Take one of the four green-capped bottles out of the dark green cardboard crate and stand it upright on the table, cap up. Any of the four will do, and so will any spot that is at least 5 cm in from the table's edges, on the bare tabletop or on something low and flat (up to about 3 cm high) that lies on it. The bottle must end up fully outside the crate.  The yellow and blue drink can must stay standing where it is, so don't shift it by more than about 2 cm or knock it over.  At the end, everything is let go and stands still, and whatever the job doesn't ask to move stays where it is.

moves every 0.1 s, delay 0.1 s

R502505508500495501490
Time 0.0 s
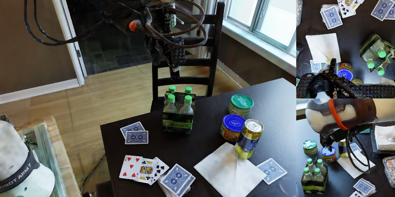C540 R511571360514599496455509589087e401468310

R504511516500489502490
R509521530499479503482
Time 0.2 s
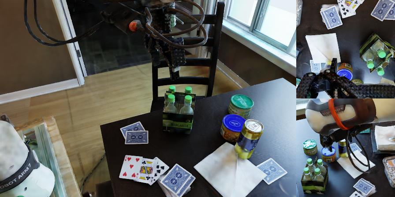C540 R511571361513599496454509588081e402468310

R513529541500472504490
R518538550500466506481
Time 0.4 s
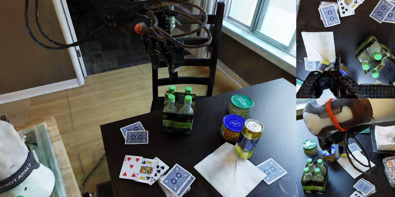C540 R511574364513599497445510583071e405468311

R522544555499462507490
R524551554499460507481
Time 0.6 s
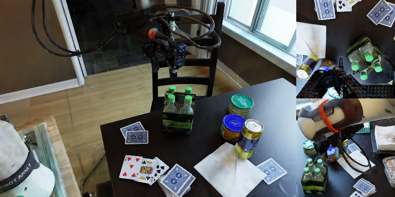C540 R512580371511599499431509572060e411467314

R525556552499459507490
R523556543499462507492
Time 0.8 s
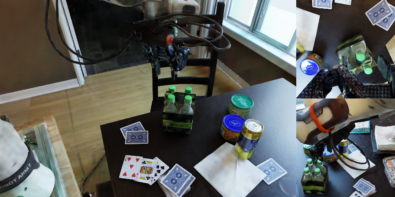C540 R513587378508600499418507557050e420467319

R521555536499465506500
R518547526500471505500
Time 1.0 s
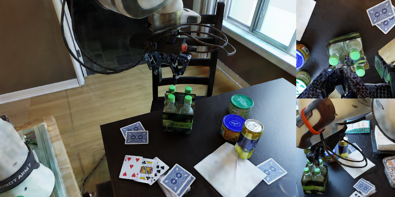C540 R515593383505600500410505544046e427468324

R516539519500475504500
R513528513501484503500
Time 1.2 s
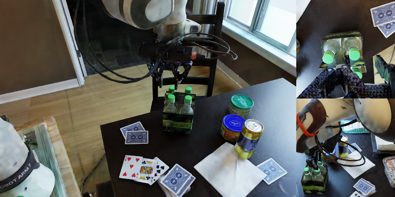C540 R516603387502600499403502526046e435471331

R511519511501490501500
R509509509502495500500
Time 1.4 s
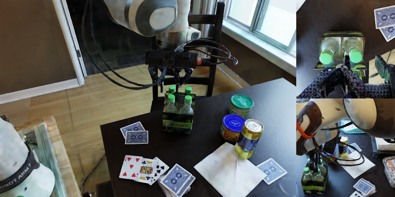C540 R517608388500600499402500518046e439472333

R508503507502497500500
R507499507
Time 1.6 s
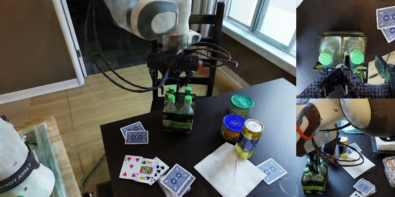C540 R517610388500600499401500517046e441473334

R507497506
R507497506
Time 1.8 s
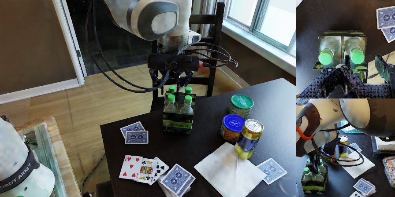C540 R517610389499600499401500516046e441473335

R506498506
R506499505
